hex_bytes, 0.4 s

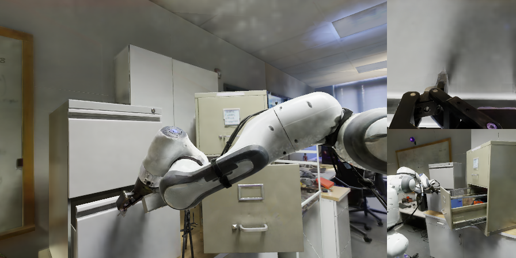R -213 249 660, -47 75 47, -72 -1 -70, 79. Camera 542, 0 -4 100, 100 4 0

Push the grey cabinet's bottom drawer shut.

6747F9960800800800019
